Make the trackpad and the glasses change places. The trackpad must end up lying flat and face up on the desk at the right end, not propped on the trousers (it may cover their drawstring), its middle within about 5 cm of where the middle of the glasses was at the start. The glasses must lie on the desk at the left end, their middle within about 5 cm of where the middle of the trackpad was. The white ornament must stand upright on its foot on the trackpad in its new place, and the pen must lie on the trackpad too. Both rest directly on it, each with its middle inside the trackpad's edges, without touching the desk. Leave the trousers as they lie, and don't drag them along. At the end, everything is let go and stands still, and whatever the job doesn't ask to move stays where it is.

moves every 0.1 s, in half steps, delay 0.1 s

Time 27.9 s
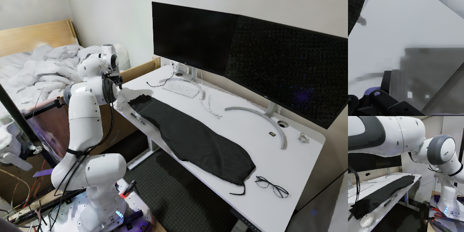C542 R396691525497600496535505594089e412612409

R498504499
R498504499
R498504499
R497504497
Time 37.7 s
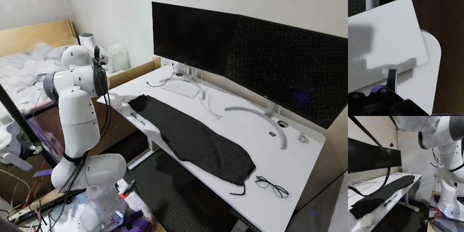C542 R372666517486597521427475564080e413587389

R508524396526514534492
R508508410530516533500
R509494423532516533493
R510488431534518532500
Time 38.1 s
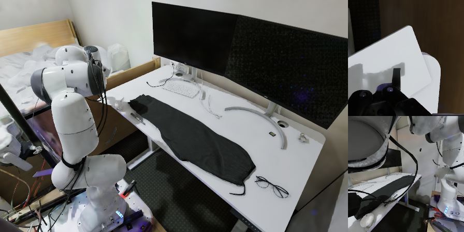C542 R369671506469587539441451564070e417578376

R516486446525512522500
R518488451522512519500
R500500500500500500500
R500500500500500500500
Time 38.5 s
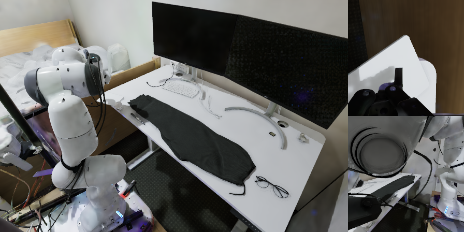C542 R369671504466584543444446562068e417576372

R503498512
R503496512
R503498510
R503498510
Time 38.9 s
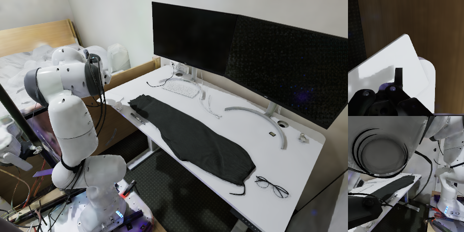C542 R370671504467584543443446562068e418576372

R503498510
R527498507
R551498502
R573500494501502504495
R583500485504504507495
R573502463514508515494
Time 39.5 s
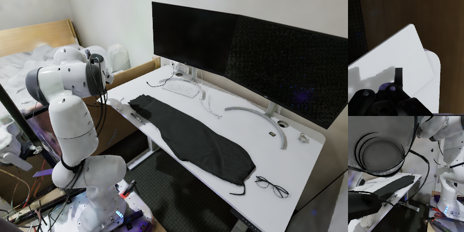C542 R378672505466583544446445563064e419575371

R556500447522510519500
R535496447521508515500
R525496441520510513500
R518492447522512512500
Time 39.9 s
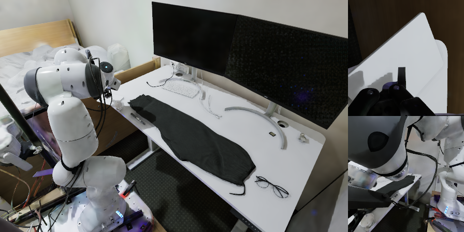C542 R382674501461576552454435561063e419574368

R517494450523512514500
R518492462517508508500
R520492469514506506500
R520490474514506504500
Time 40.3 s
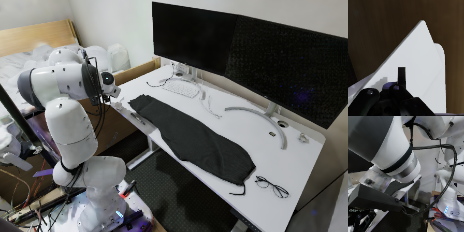C542 R382675496458569559461427557063e419573365

R520492474514508506500
R517492472514508506500
R517492472514508506500
R515490473514508506500
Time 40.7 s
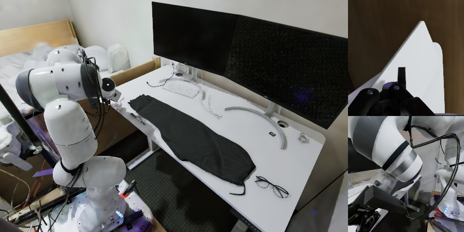C542 R382676493457563565467422554063e419572363

R515488479512504505500
R512486484509502502500
R513484488507502502500
R512484490
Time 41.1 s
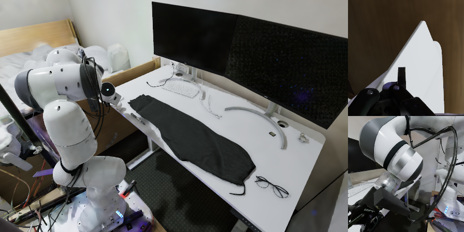C542 R383676492458561567469421552063e419572362

R512486490
R512486490
R510488491
R507490494
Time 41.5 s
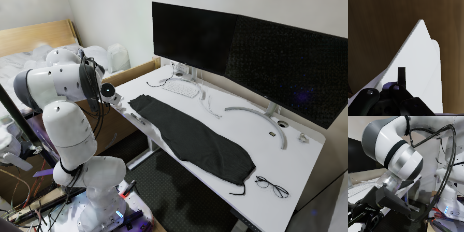C542 R384675491458560568469420551063e419571361

R503494495
hold
hold
R501504502
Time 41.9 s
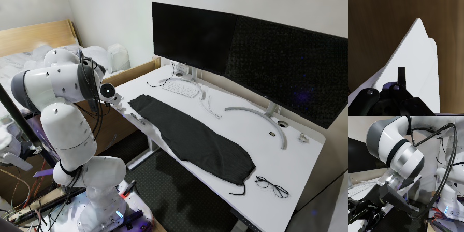C542 R384674490458559569470419551063e419571359

R499504504
R499504504
R499504504
R499504504
R499504504
R499504504
R499504504
R499504504
R499502504
R499500504
R499500504
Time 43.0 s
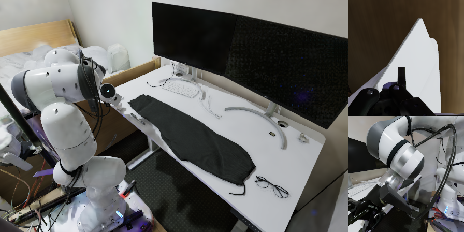C542 R384674490458559568470419551063e419571360

R499498504
hold
hold
hold
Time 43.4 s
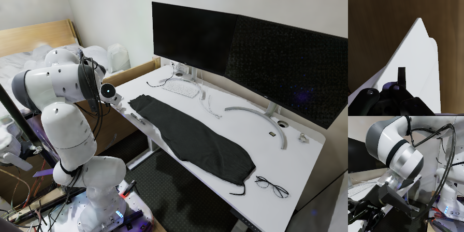C542 R384674491457559569470419551063e419571360

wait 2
R487514497510500506500
R483516499512500507500
R473532501524502512500
R467544501532504516500
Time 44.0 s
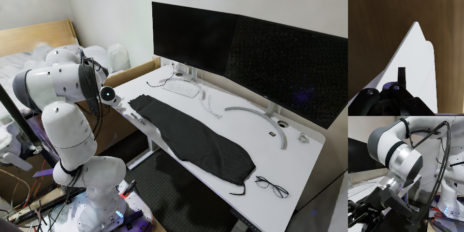C542 R381675491455553572473415546063e420572362

R460554499539506520500
R462560496543506521500
R460562492543508521500
R461560494543508521500
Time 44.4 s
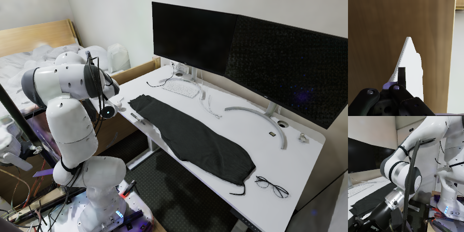C542 R374682492452530583486404526063e420575370

R457560495543508521500
R461556517536506519500
R467556538532504516500
R480542564520504511500
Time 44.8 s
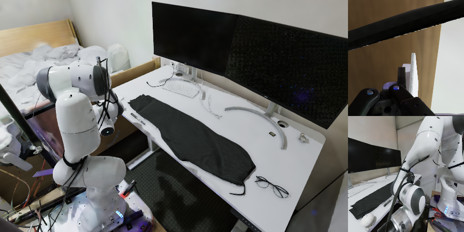C542 R368691495453505588497400504063e420583384

R490530584510502507500
R490516582
R484504569e515536539
R477502552e517528531
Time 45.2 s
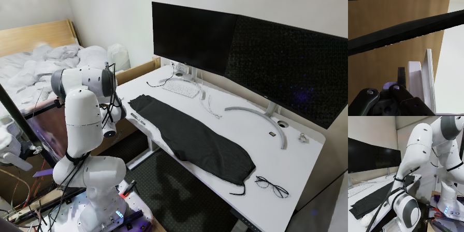C542 R369693505456500590500400500063e421589393

R475504544
R481504528496494501500
R483506515496494501500
R486506502496494501500
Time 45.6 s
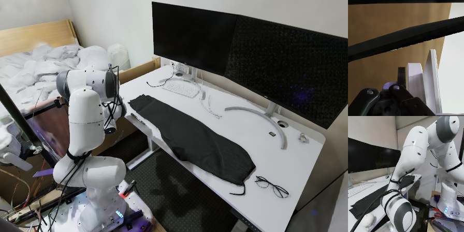C542 R367693511456499590500400499063e421592396

R486504496496494501500
R486502494496494499460
R488500493496494499460
R490500494498496501460
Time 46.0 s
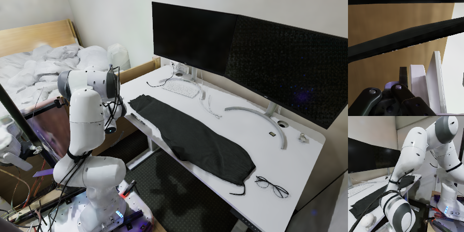C542 R366694511455500589500400500045e422593396

R495498495498498501460
R497500497498498501461
R499500496498500501471
R499498498500500500481
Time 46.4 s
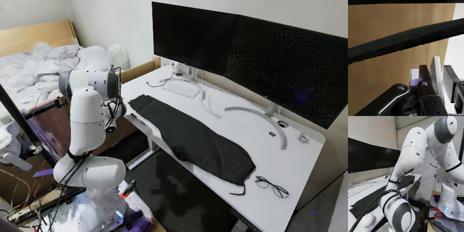C542 R366694511454501589499400501010e422593396

R501498498500500500491
R501498498500500500493
R501498498500500500493
R501498498500500500493
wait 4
R498478492
R494458487
R484446473
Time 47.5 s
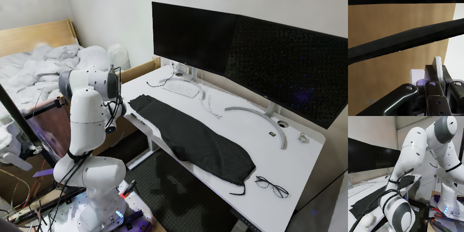C542 R366694511454501589499400501008e422592395

R475436461501498502493
R470432452e501452446
R471434448501500502493e505452445
R485448461
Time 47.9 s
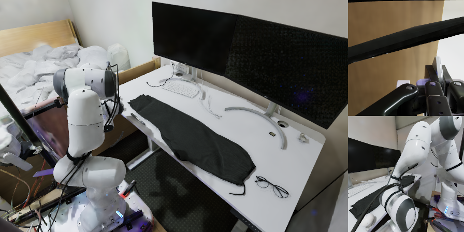C542 R360687505451502587500400502008e422588391

R500464477
R510478493503504497493e497484480
R511484501503506497493e490490486
R507484502504504499493
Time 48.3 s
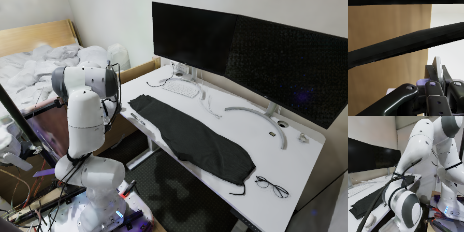C542 R360685502451502587500400503008e424585388

R503482503504504499493
R502484501
R500486500
R498492499
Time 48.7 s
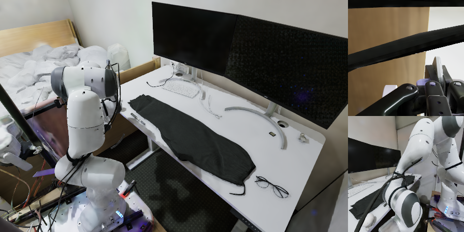C542 R360683502452502588500400502008e424585387

R498496499
hold
hold
R503502503
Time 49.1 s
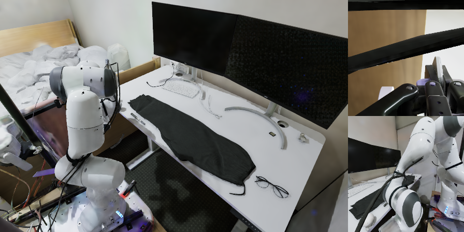C542 R359683502451501587499400501008e424584386

R503500503
R503500503
R503500503
R503500503
R505502503
R505502503
R505502503
R503502503
R503502503
R503502503
R503502503
R503502503
R518460505
R533418505
R553384496
R567364481
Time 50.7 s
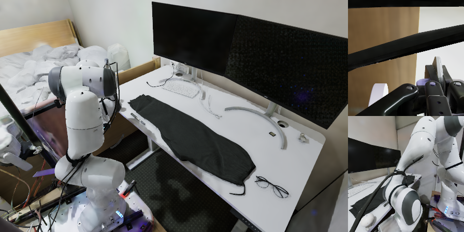C542 R363676504453499588501400500008e424581382

R582368452
R588380428496496495493
R591398408498494492493
R590410400498490492493
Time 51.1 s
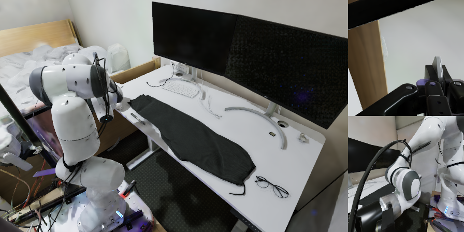C542 R377657501458498591504400499008e422573365

R586432405497490490493
R580448415495490491493
R574462423495490489493
R572476430495490489493
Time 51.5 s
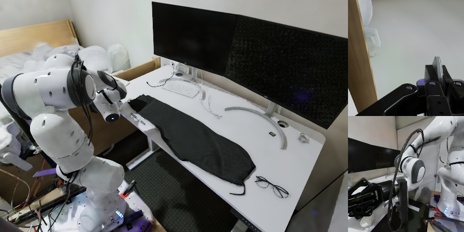C542 R391647491459497591504400499008e419569347

R576484437495490489493
R577490441495492491493
R577494443497492490493
R576498445498490492493
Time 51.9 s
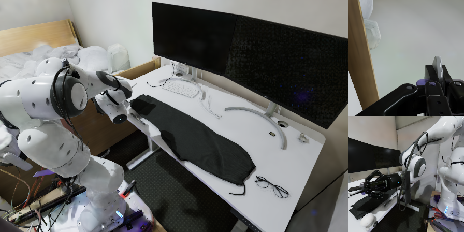C542 R405644485460498592504400499008e418568338

R575502448498490492493
R577504449496490493493
R575504450495490491493
R575504450495490491493
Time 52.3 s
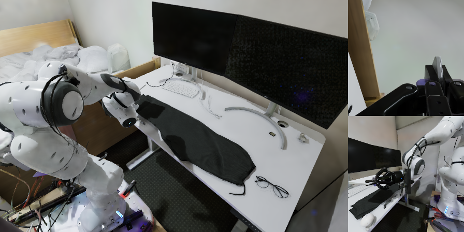C542 R421644479462498592503400499008e418568333

R575504450496490493493
R575504450496492493493
R575506450496492493493
R573508450494492493493
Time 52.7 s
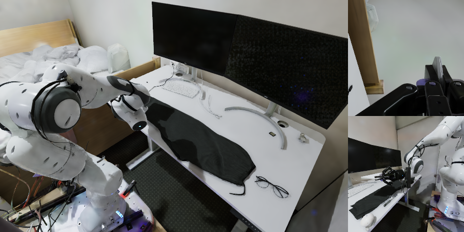C542 R435643473463497593503400498008e419568332

R573510448493490491493
R573510448493490491493
R572512446494490493493
R572514446494492493493
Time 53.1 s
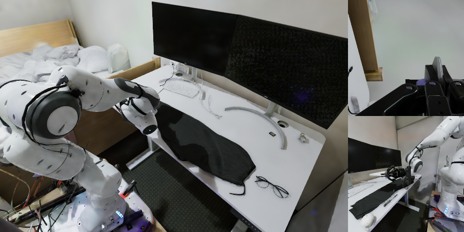C542 R448643468465496594502400497007e420568331

R572516446492492494493
R572520446492492494493
R572522446490492494493
R572524446490492494493
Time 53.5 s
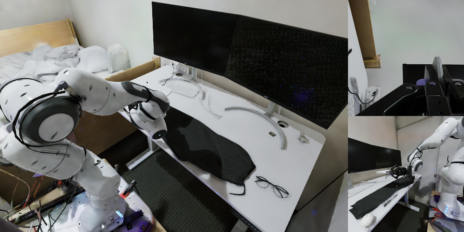C542 R459642461467496594502400496007e421568330

R572528446490492494493
R575528448491490496493
R575530448489490497493
R577532447489490497493e544498523
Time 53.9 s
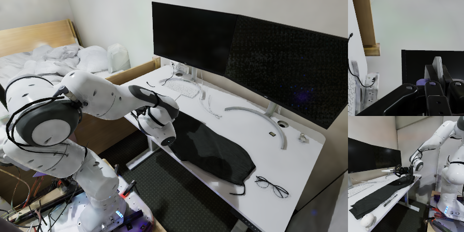C542 R472643453469495595502400495007e424568331

R576534445488492495493
R574534444488492495493
R571534443488490495493
R568536439486490496493
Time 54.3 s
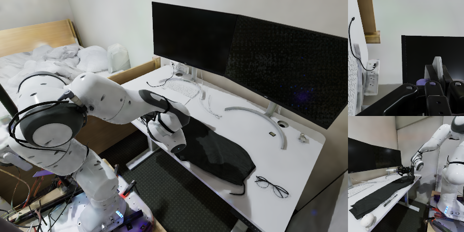C542 R485644445472495596501400495007e429568332

R570538437487490497493
R571540434487490497493
R568540433487490497493
R568542431487490497493
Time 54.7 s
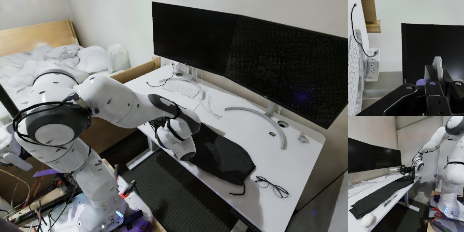C542 R496645437475495597501400495007e433568334

R565544428487490497493
R562544426487490497493
R562546424485490498493
R559548423485490498493
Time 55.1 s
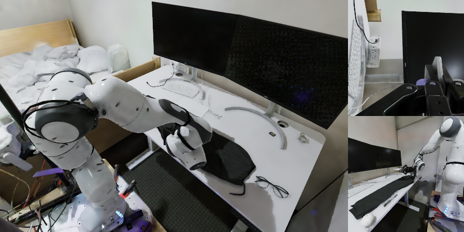C542 R508647426478494597501400494007e439569338

R556548420485490498493
R554548418487490497493
R551548417487490497493
R551550415487490497493
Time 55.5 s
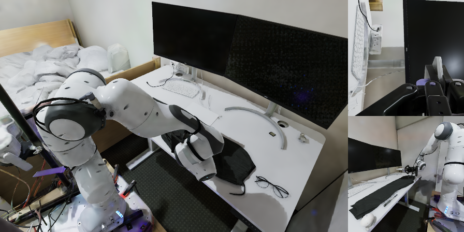C542 R518648417481494598500400494007e445570340

R548552414485490500493
R546552412485488500493
R543552409485488500493
R541552410485488500493
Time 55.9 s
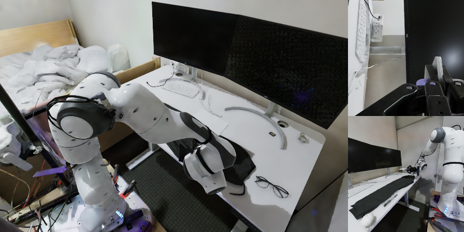C542 R528650405484494599500400494007e453573342

R539554408485488500493
R536554405486488502493
R536554405486488502493
R533554402484488502493
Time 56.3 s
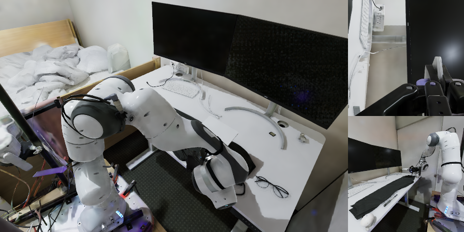C542 R536652394487494599499400494007e460576343

R530554400484488502493
R526552401485488504493
R524552400487486504493
R521552398487486506493
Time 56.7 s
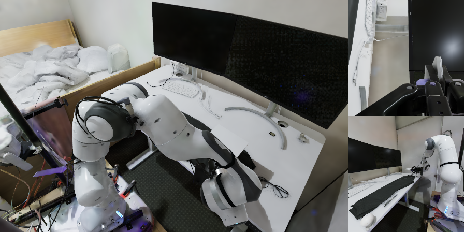C542 R543654381489495599498400495007e468580342

R519554397487486506493
R518556395485488506493
R516556396485488506493
R516554396485488506493
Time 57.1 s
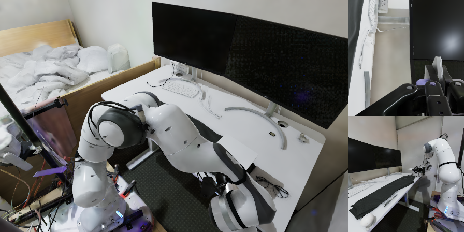C542 R550657368492495600497400495007e476586340

R514552396488486508493
R514552394488486508493
R514554394488486510493
R514558396488488510493
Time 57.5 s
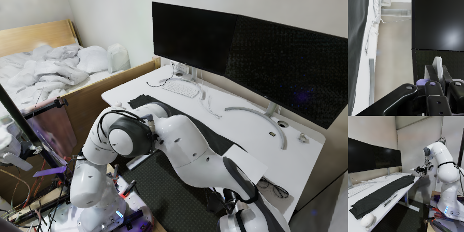C542 R555659355493496600496400496007e483592336

R515560398488488510493
R517560400490488509493
R518566401491488511493
R519570403493488510493
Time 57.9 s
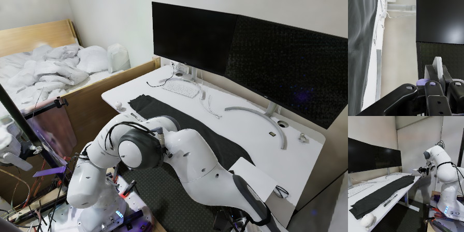C542 R560664340495498600495400498007e489601329

R514572411493488512493
R507564429493488512493
R502562441493488512493
R499556451493488512493
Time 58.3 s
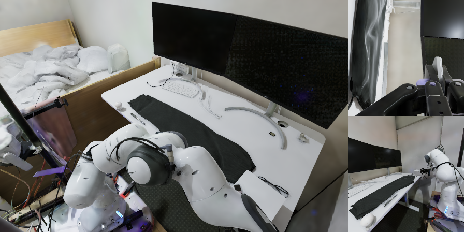C542 R564669331495498600495400498007e494608323

R498552455495488512493
R494550458495488512493
R493546460496488514493
R490544465496490514493
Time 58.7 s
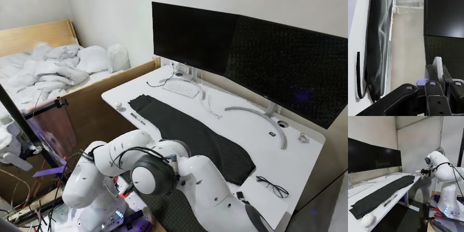C542 R565673326494498600494400498007e496613320

R489540468496490514493
R489538470494490514493
R489536470494490514493
R489536470494490514493
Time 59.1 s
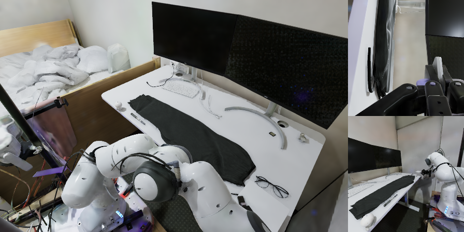C542 R566676324494499600494400499007e497616318

R487532475496490514493
R486528479496492514493
R484526482496492514493
R483524484496492514493
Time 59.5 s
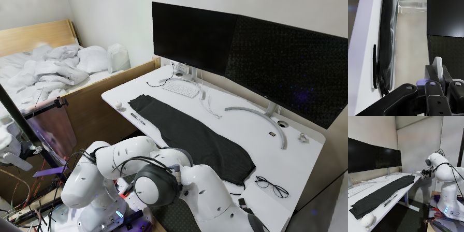C542 R567677323494499600494400499007e497618317

R484524486496492514493
R484524486496492514493
R482522486495492512493
R482518488496492509493
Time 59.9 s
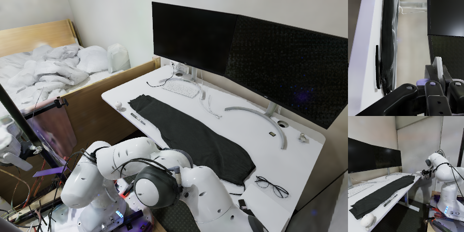C542 R566678322493499600498400499007e497619316

R488510493497494505493
R494504500
hold
R499498504
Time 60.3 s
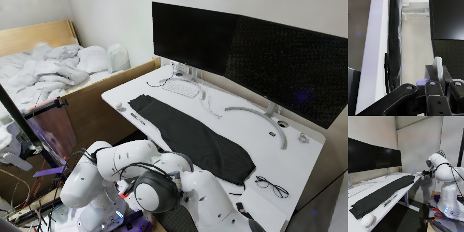C542 R564680321490500599500400500007e497620314

hold
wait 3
R501522502
R501540504
R501548504
